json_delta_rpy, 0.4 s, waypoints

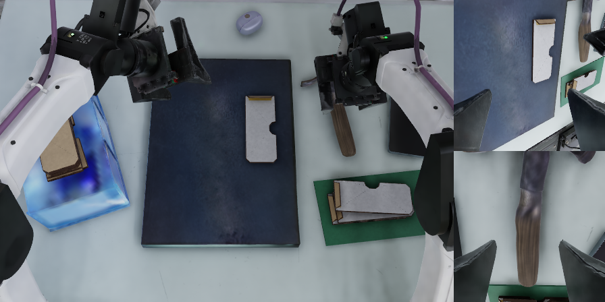R 450 -221 58, 33 5 -94, 15 -99 0, 70. L 421 85 177, 42 -51 -75, 3 -82 57, 84. Camera -4 2 880, 39 1 -92, 2 -100 0

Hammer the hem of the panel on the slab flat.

{"right": {"position": {"x": 1.8, "y": 0.3, "z": -31.4}, "rotation": {"roll": -0.4, "pitch": 0.8, "yaw": 0.0}}, "left": {"position": {"x": 0.0, "y": -0.2, "z": 0.3}, "rotation": {"roll": 0.5, "pitch": 0.0, "yaw": -0.1}}}
